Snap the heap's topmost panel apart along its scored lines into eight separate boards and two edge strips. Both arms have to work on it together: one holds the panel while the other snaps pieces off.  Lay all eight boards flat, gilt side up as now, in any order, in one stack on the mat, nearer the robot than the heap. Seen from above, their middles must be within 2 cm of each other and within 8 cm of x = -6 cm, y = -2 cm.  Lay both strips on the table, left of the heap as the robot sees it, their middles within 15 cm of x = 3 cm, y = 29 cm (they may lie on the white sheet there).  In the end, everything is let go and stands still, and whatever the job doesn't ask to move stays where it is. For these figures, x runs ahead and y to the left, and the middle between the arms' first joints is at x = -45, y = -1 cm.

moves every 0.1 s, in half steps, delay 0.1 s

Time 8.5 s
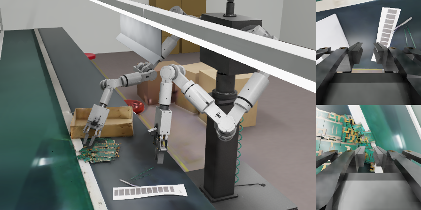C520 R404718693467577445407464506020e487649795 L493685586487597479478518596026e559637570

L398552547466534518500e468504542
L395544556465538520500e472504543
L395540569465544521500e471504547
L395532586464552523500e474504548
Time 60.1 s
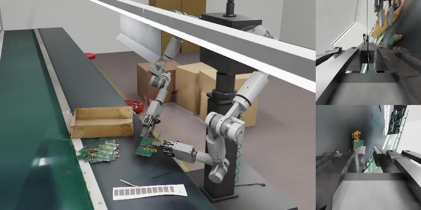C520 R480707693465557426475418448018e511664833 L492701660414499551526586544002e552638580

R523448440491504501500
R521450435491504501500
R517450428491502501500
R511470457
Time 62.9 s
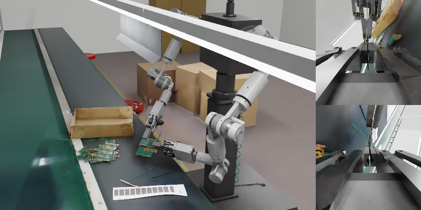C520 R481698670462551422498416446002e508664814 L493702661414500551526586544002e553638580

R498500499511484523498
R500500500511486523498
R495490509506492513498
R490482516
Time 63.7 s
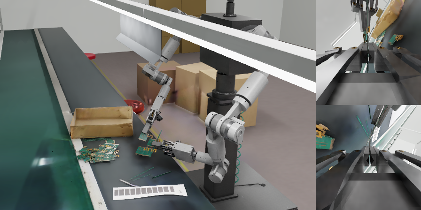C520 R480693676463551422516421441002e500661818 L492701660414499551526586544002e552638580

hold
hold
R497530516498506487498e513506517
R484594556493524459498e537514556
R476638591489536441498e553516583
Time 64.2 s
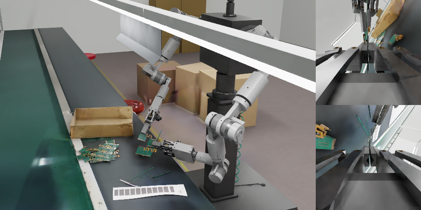C520 R477701680464554424499418443002e502662822 L492701661414499551526586544002e552638580

R482610581493530455498e543510569
R495550538498514482498e520504528
R500508506
hold
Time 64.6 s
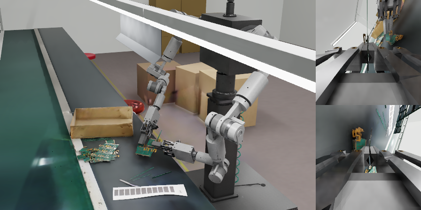C520 R475717692465559427476419446002e508664832 L492701661414499551526586544002e552638580

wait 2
R500508500
R500516500
R500510500500500500514
R502502501500500500512
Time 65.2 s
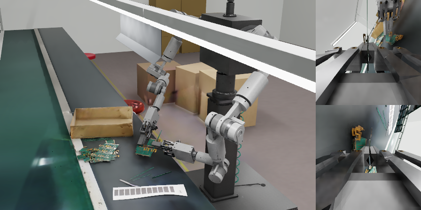C520 R474718691465559427476419446003e508664832 L492701661414499551526586544002e552638580

R500500500500500500510
hold
hold
hold
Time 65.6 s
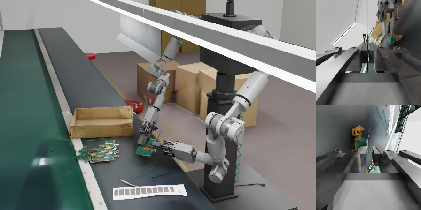C520 R474718692465559427476419446012e508664832 L492701661414499551526586544002e552638580

hold
R506500508
R509500516
R508500520
R507500517
R503500510
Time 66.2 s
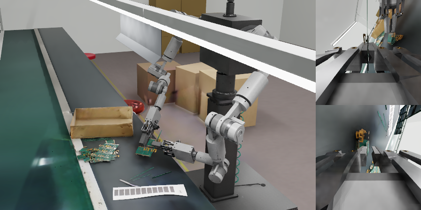C520 R477717694466559427476419447012e509664835 L492701661414499551526586544002e552638580

R506470513500500500508
R510440520500500500508
R506462513500500500506
R501494504
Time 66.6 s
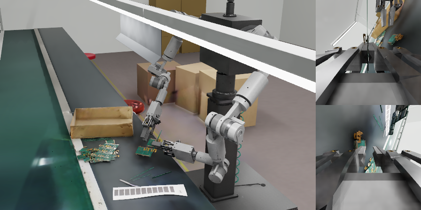C520 R478709697465558426475419447018e509663837 L492701661414499551526586544002e552638580

hold
hold
R501494460495496496500e483500475
R503476374484488490500e450494414
R499452317476482489500e431484373
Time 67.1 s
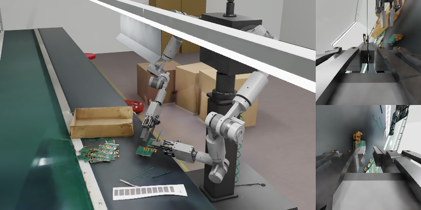C520 R478710686470557423474418449018e505662831 L492701661414499551526586544002e552638580

R499446349479486493500e444480395
R498468434491496497500e474488453
R498492487
hold
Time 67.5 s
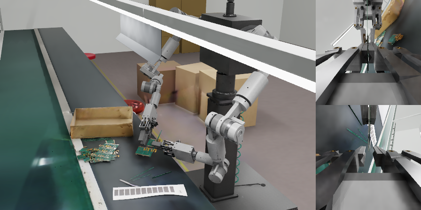C520 R478702667477550417474414456018e497660816 L492701661414499551526586544002e552638580

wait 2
R499506491
R497510484
R495512479
R495512479
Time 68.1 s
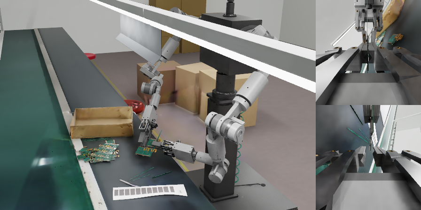C520 R477704665476550417474414455018e497660814 L492701661414499551526586544002e552638580

R494512481
R496508482
R497506486
R498502493500500500481
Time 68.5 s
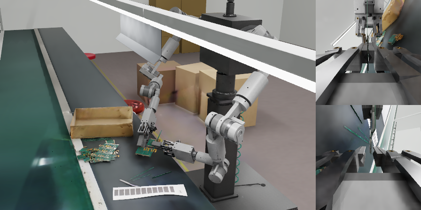C520 R476707661476550417474414455018e497660811 L492701661414499551526586544002e552638580

R499500497500500500481
R500500500500500500491
hold
hold
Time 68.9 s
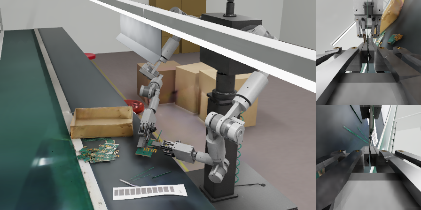C520 R476707661476550417474414456002e496659809 L492702661414500551526586544002e552638580

hold
R500500500505492510498
R500500500510486520498
R496496499511486523498
R497498501511484523498
R498500499511484523498
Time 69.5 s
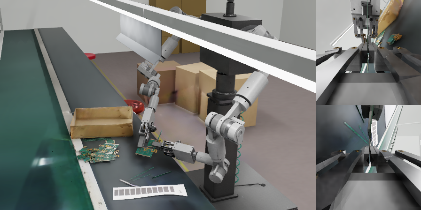C520 R476705659478552418492415448002e491656808 L493702661414500551527586544002e553638580

R497500501510484525498
R497500501512484526498
R497500501513484524498
R497492509506492513498
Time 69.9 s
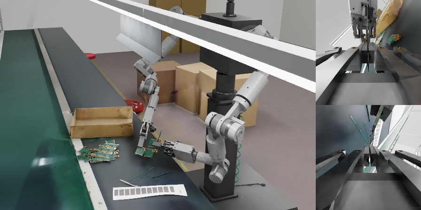C520 R476706661477556420515421440002e485653807 L493701661414500551526586544002e553638580

R492484516
R490472522
R491464526
R494478517e498502516
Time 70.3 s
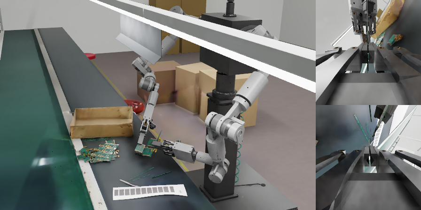C520 R474700665477555420516421441002e482652809 L493701661414499551526586545002e552638580

R497496503e507506505
hold
hold
hold
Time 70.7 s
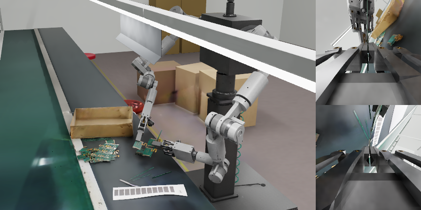C520 R473700665477556420516421440002e484653815 L493701661414499551526586545002e552638580

hold
R502522530498506487498e508510532
R506566602492524457498e535528604
R506592655489536441498e559532655
R505574634493530455498e552518627
R504534561499514480498e525506556
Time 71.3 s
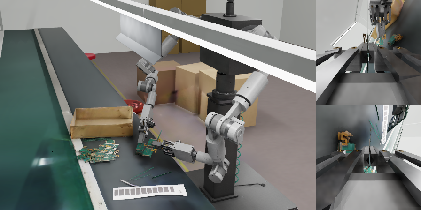C520 R474715691480559422477419446002e490657831 L493701661414499551526586545002e552638580

R500506513
hold
hold
hold
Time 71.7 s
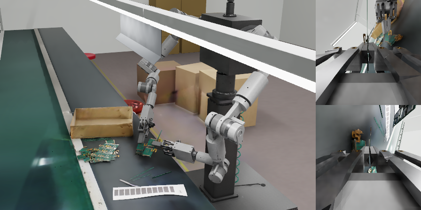C520 R475716692480559422475420446002e492657837 L493701661414499551526586545002e552638580

hold
R501508498
R500516500
R500510500500500500514
R500502500500500500512
R500500500500500500510
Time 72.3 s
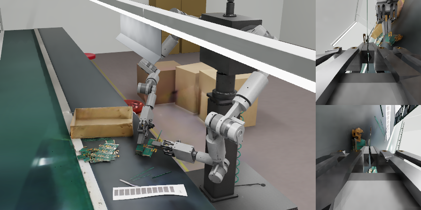C520 R474717692480558421475419447011e492657836 L493701661414499551526586545002e552638580

hold
hold
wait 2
R503500510
R508500518
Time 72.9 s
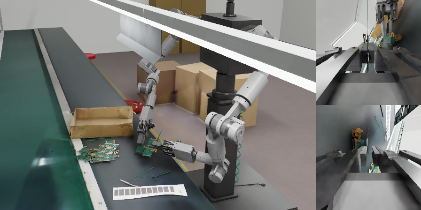C520 R475717692480558421475419447012e493658837 L493701661414499551526586545002e552638580

R508500518
R507502515
R503500510
R506470513500500500508
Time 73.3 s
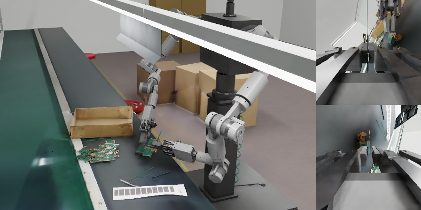C520 R477717695480558421475419446012e494657840 L493701661414499551526586545002e552638580

R510440520500500500508
R505462515500500500506
R501494504
hold
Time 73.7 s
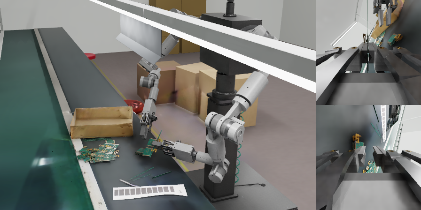C520 R478709697480558421475419447018e494657842 L493701661414499551526586545002e552638580

hold
R516484467496500501500e513512475
R555446401489500500500e544532418
R583412358483502500500e569540378
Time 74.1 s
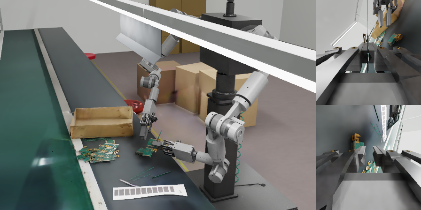C520 R485703685480554419475417451018e499660834 L493701661414499551526586545002e552638580

R570422387485504499500e561528401
R533460448492502499500e529510455
R508492490
hold
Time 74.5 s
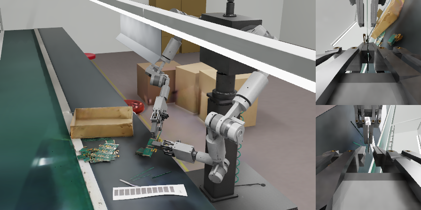C520 R492694673479549416475414456018e505663822 L493701661414499551526586545002e552638580

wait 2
R498504493
R498508489
R498512482
R495512477
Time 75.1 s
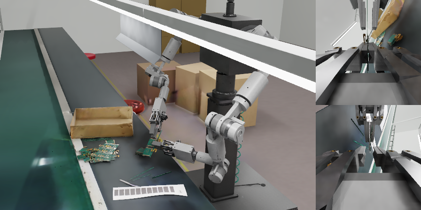C520 R490697672478550416474414456018e505663821 L493701661414499551526586545002e552638580

R494512476
R495510479
R500504489500500500481
R501500498500500500482
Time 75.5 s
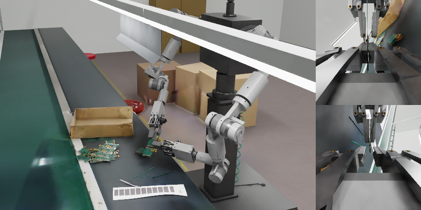C520 R489698668478550416474414456009e505663818 L493701661414499551526586545002e552638580

R500500500500500500491
hold
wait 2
L500500500500500500514
L500500500500500500511
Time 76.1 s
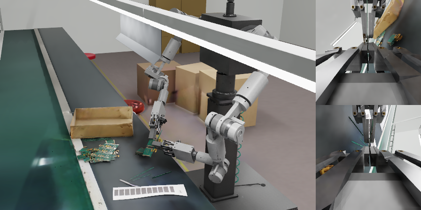C520 R489698668478550416474414456002e505663817 L493701661414499551526586544003e552638580

L500500500500500500509
hold
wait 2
L511496504
L521490506
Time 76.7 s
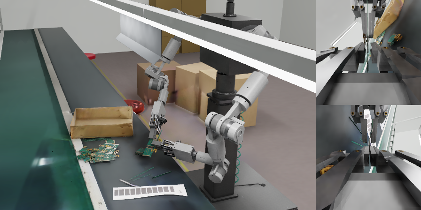C520 R489698668478550416474414456002e505663817 L493701661414500551526586544012e553638580

L520490505
L515488512
L512486519
L512486519
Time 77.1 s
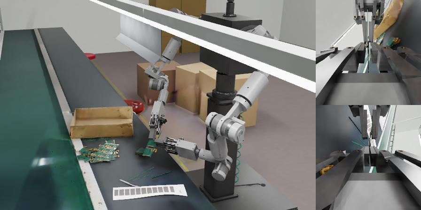C520 R489698668478550416474414456002e505663817 L497698664414500551526586544012e553638579

L512486519
L510486520
L510486520
L508488518
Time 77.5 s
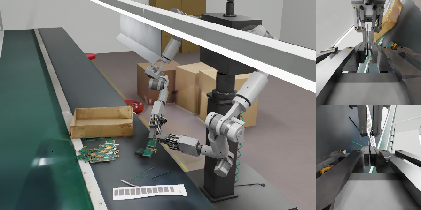C520 R489698668478550416474414456002e505663817 L499695668414500552526586544012e552638580

L506494508501500498489
L501498503501500498489
hold
hold
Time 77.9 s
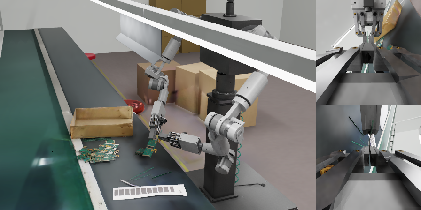C520 R489698668478550416474414456002e504663817 L500694670414500552527585545000e552638581

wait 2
R498498499505492510498
R499496497510486520498
R497494497511486523498
R497492497511484523498
